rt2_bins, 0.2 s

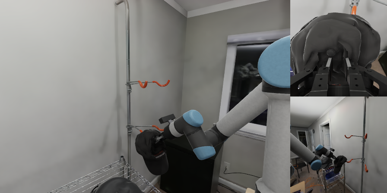R 526 62 191, 74 -9 -67, -10 -99 3, 19. Camera 59 636 576, 70 -69 -18, -70 -71 1

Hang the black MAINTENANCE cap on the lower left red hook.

0 129 126 120 127 116 127 254
